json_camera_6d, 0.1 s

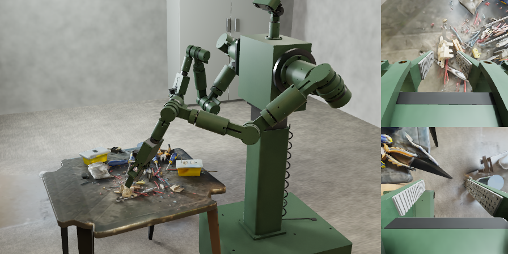R -97 -67 2326, -29 93 22, -37 -32 87, 85. L -227 212 1744, -44 75 49, 42 -31 85, 50. Camera 860, 0 -94 -34
{"right": {"position": [-0.097, -0.067, 2.326], "rotation": [-0.882, -0.170, -0.439, -0.372, -0.321, 0.871], "gripper": 0.085}, "left": {"position": [-0.227, 0.212, 1.744], "rotation": [-0.798, -0.576, 0.177, 0.415, -0.314, 0.854], "gripper": 0.050}}

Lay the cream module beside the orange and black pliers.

{"right": {"position": [-0.097, -0.067, 2.326], "rotation": [-0.882, -0.170, -0.439, -0.372, -0.321, 0.871], "gripper": 0.085}, "left": {"position": [-0.230, 0.219, 1.749], "rotation": [-0.789, -0.591, 0.171, 0.416, -0.307, 0.856], "gripper": 0.057}}
